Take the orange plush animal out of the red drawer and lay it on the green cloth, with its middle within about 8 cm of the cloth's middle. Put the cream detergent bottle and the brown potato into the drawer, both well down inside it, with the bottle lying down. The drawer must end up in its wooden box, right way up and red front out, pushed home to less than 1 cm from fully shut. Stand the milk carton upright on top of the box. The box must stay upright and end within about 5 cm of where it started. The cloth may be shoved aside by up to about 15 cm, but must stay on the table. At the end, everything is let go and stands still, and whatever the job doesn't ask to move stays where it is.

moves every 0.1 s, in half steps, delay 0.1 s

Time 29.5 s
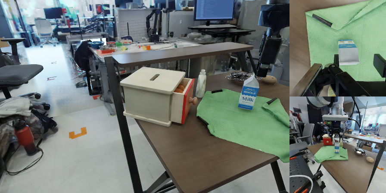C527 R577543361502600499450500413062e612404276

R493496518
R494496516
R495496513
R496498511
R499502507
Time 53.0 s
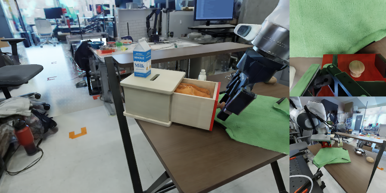C527 R546564344467593514460500408066e614416290

R506498499
R504498498
R503498497
R500500496
R500500496
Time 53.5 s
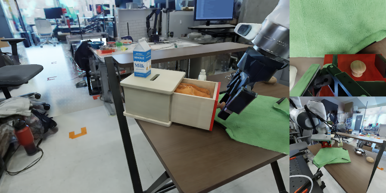C527 R547563344468593515460501408066e614416290

hold
hold
hold
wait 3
R513478494
R526456489
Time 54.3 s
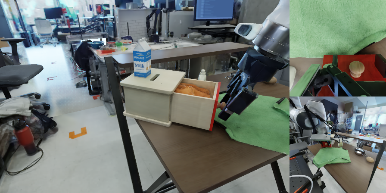C527 R547563344468594514461501408066e615415289

R538426483
R547404477
R525392487494500492500
R500390496492500482500
R446388517488500473500
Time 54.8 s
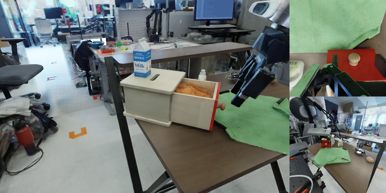C527 R553551343470594513460500408066e619407281

R400384535487500466500
R376410552486500463500
R374442562486500463500
R406496559486502469500
R434542555488502477500
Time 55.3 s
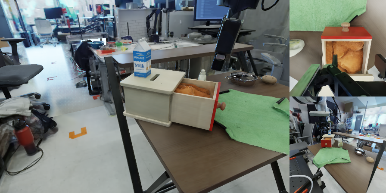C527 R537531345492600505461502408066e609401270

R461564545490502487500
R477562536491502495500
R482546528495500498500
R485530522
R484520518
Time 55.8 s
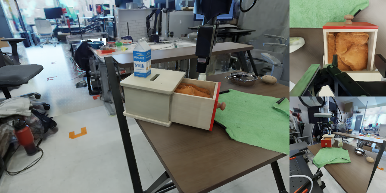C527 R532535350500600501460501408066e603407277

R484516514
R485516511
R490514507
R495510504
R498504501
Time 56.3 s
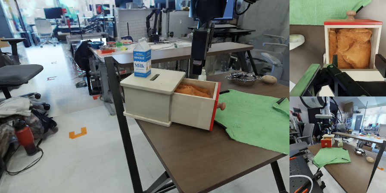C527 R531537351500600500460500408066e602409279

hold
R502496499
R501496497
R503496497
R503496497
R503496497
R503496497
R503496497
R503496497
R503496497
R503496497
R503496497
R503498497
R503498497
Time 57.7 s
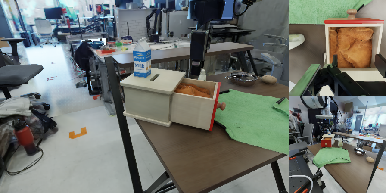C527 R530537352500600500460500408066e602410280

R503500497
hold
hold
hold
hold
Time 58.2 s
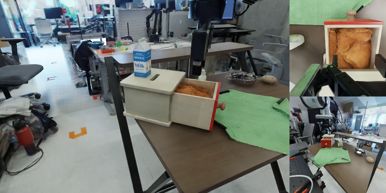C527 R531537351500600500461500408066e602410279

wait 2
R515510494503502507500
R529518485506502513500
R558534473510502524495
R583544460514502533495
R593546453516500537495
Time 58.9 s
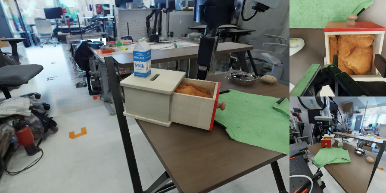C527 R534540351496600502459501409065e605408279

R594540450515500535500
R576528458515500529500
R556516469512500523500
R530504483508498514500
R511496495506498508500
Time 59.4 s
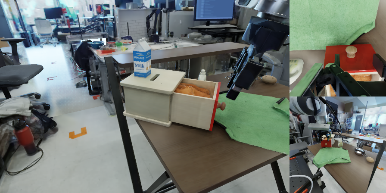C527 R550549342476597510457499410060e616405278

R498490505506498504500
R493490510506498504500
R493490510506498504500
R495494509
R496496506
